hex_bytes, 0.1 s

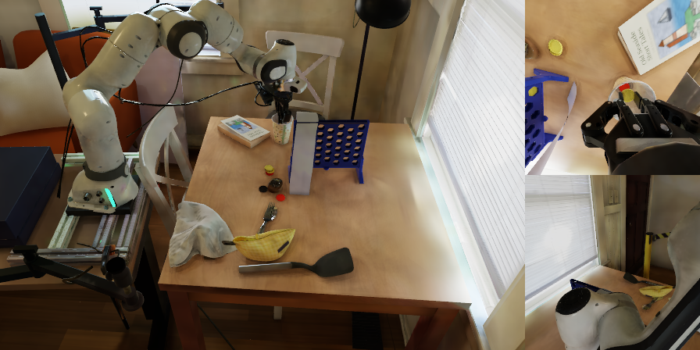R 77 922 1393, 0 100 -1, -29 1 96, 31. Camera 1009, 0 65 76, 100 0 0

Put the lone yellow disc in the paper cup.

804802802800800800DC8
